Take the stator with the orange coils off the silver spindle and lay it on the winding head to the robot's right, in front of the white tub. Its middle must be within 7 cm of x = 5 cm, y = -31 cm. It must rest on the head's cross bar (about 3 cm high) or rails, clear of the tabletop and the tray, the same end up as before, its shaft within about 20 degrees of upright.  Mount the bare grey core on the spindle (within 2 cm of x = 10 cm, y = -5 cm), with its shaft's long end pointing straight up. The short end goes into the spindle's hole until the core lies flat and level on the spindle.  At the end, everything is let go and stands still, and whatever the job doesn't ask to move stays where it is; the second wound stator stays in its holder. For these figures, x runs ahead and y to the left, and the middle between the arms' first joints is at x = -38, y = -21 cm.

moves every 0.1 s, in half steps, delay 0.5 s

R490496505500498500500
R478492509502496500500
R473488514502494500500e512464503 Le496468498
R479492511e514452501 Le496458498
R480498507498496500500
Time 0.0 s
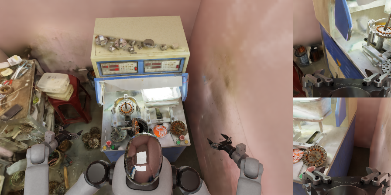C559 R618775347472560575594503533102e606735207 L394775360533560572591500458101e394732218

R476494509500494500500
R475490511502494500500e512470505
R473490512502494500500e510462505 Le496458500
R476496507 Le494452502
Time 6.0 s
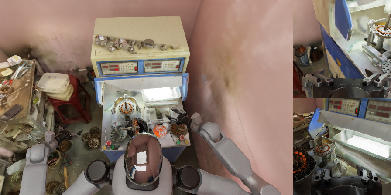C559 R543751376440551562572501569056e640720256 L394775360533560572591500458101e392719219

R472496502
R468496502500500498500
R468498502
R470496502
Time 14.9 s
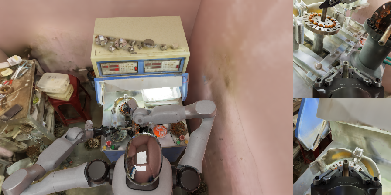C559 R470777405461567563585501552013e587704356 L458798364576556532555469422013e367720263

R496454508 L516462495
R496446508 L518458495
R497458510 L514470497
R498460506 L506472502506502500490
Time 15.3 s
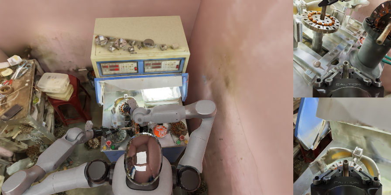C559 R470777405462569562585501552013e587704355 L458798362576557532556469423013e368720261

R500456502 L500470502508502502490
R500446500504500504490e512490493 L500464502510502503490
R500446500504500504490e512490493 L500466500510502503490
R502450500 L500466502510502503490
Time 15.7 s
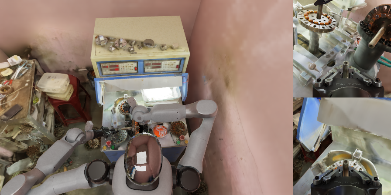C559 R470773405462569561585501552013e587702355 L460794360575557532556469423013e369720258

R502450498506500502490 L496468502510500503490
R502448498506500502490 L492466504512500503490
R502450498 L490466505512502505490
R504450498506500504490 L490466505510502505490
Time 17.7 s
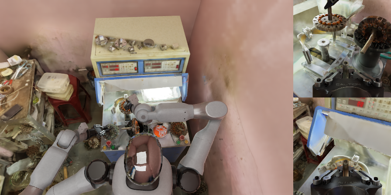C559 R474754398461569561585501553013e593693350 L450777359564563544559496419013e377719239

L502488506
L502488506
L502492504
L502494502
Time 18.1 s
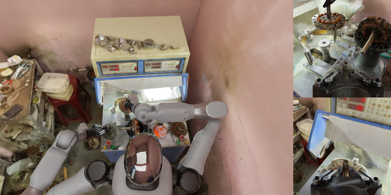C559 R473752398461568563585501553013e593693349 L449775359563563545559499419013e377719238

hold
hold
hold
hold
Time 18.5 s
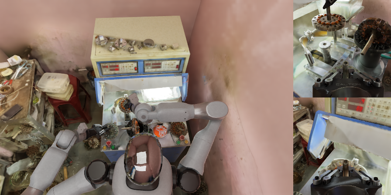C559 R473751398461567563585501552013e593693349 L449774359564562545558500419013e377719237

R502490494
R501480488498496500490
R501474484498494500490
R501482486
R503482484500496498490
R505482482500494498490
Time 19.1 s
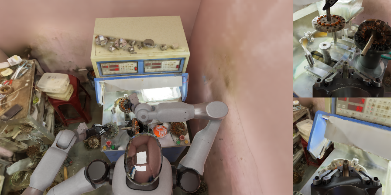C559 R474751398461567563585501552013e594692349 L449774359564562546558500419013e377719237

R507476484500494500490
R505476484498494500490
R503478482
R509480483500494500490
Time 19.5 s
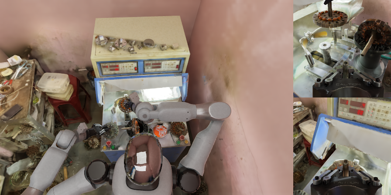C559 R474747396460568561584501554013e595690347 L449774359564562546558500419013e377719237

R515482483500492498490
R517482485498494498490
R513480483498494500490
R511482483500494500490e521480475
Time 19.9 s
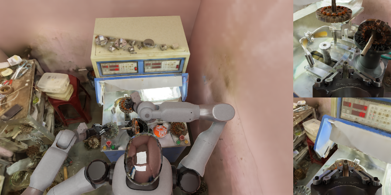C559 R475742393458568560582501557013e598688345 L449774359564562546558500419013e377719237

R517486485e522478471
R523492487
R527496490498498498490
R525494487
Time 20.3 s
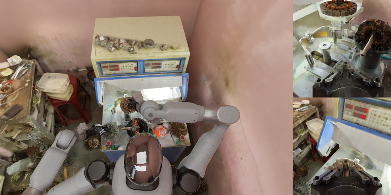C559 R478738390456569558580500560013e602687341 L449774359564562546558500419013e377719237

R523490487498498500490e526486466
R523494489e526484462
R530502492500498500490
R532504494
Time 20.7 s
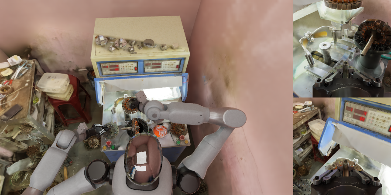C559 R481734388455568558579500562013e606684337 L449774359564562546558500419013e377719237

R530502492498498500490
R526502493e522488463
R526502495e522482459
R530504496500498498490
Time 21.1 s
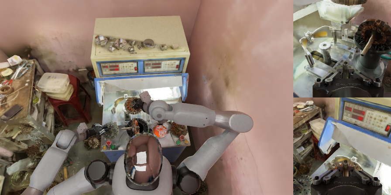C559 R487732386454568557577500563013e611682331 L449774359564562546558500419013e377719237

R532506496
R530506494
R528506494e520492461
R528506494498498500490e520488457
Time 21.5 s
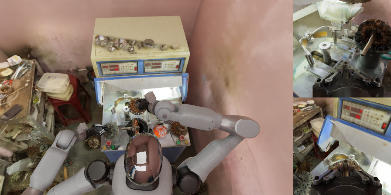C559 R492731385453568556576500564013e617683325 L449774359564562546558500419013e377719237

R530504496
R534504498
R530506494496498500490
R528506494e516494461
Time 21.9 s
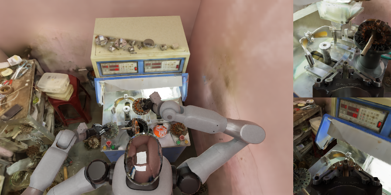C559 R498731384453568555576499565013e622684319 L449774359564562546558500419013e377719237

R528506496e514490457
R530502498500500500490
R530504496
R530506492
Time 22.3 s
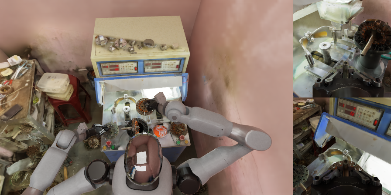C559 R503731384452568555575499566013e625684313 L449774359564562546558500419013e377719237

R530504494498498500490e505478448
R530506498
R530506498
R532506496
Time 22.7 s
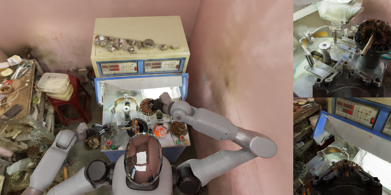C559 R510731383452569554574499567013e629683304 L449774359564562546558500419013e377719237

R530508494498498502490
R528508496
R528512496e500490464
R526514495496498502490e500492466
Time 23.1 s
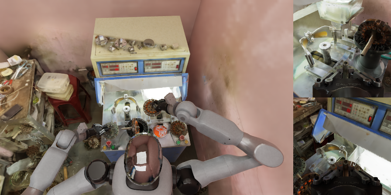C559 R515732383451569554573499568013e630681295 L449774359564562546558500419013e377719237

R526514497
R526514499
R524514497e503504476
R520520495498500500490e497492476
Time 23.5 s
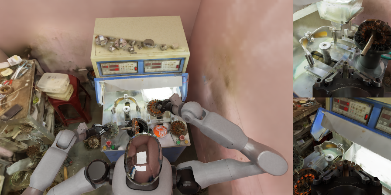C559 R521732382450568554573499569013e632680287 L449774359564562546558500419013e377719237

R518524497
R518526497498502498490
R516526493496504500490e493486482
R516526495e487474479
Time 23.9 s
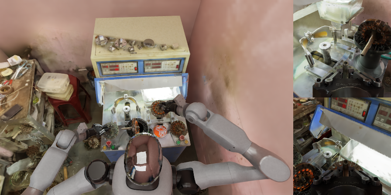C559 R527735382450568553572499569013e633681282 L449774359564562546558500419013e377719237

R514528497498504498490 L502496506
R510530497498504496490 L505490514500498500490
R508532496498504498490 L507488518
R508534496496504498490e478462493 L507488516500498500490e491490519
